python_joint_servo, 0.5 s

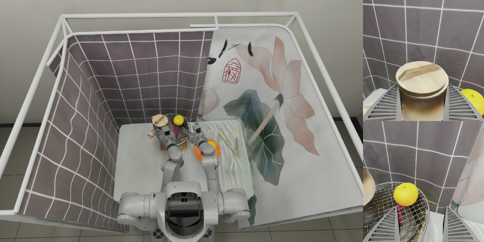R joints -57 2 -19 -144 -22 -79 19, 549 -66 243, 80 26 -54, 31 -95 1, 90. L joints 64 -15 32 -137 1 58 50, 544 124 291, 86 29 -41, 32 -95 1, 89. Camera -129 17 1517, 49 -2 -87, -3 -100 0
right.servo_j([-1.001, 0.035, -0.325, -2.508, -0.378, -1.379, 0.332])
right.gripper.move(0.090)
left.servo_j([1.110, -0.260, 0.550, -2.386, 0.020, 1.014, 0.878])
left.gripper.move(0.089)

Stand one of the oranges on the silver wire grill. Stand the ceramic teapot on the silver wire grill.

right.servo_j([-1.181, 0.024, -0.229, -2.617, -0.439, -1.299, 0.437])
right.gripper.move(0.091)
left.servo_j([1.149, -0.321, 0.619, -2.237, 0.097, 0.874, 0.911])
left.gripper.move(0.070)
